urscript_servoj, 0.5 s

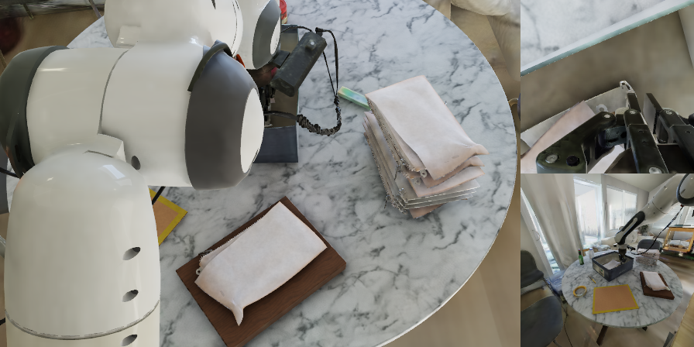R joints -9 40 2 -94 0 130 -74, 663 -87 49, -7 3 -100, -91 41 8, 14. Camera -10 -192 869, 55 10 -83, 5 -99 -9
servoj([-0.1594, 0.7055, 0.0286, -1.6332, 0.0048, 2.2768, -1.2969])
rq_move(215)

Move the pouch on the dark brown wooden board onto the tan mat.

servoj([-0.1680, 0.5131, 0.0361, -1.6761, 0.0115, 2.1300, -1.3199])
rq_move(214)
